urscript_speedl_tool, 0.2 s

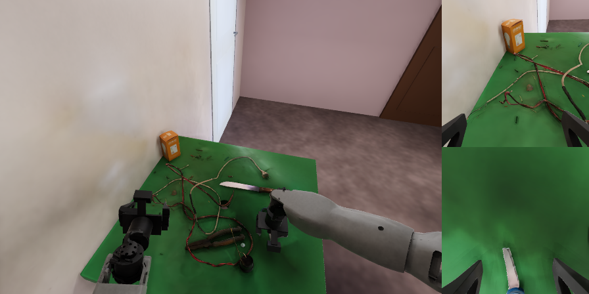R 187 788 419, -1 100 1, -99 -1 16, 65. L -218 574 399, -8 32 94, 99 15 3, 89. Base. Camera 805, 0 65 76, 100 0 0

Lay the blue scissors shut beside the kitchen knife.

speedl(in_tool([0.015, -0.002, 0.007, 0.00, 0.00, 0.00]), a=5) # right
rq_move(100) # right
speedl(in_tool([0.000, 0.000, 0.000, 0.00, 0.00, 0.00]), a=5) # left
rq_move(3) # left
set_base([0.000, 0.000, 0.00])
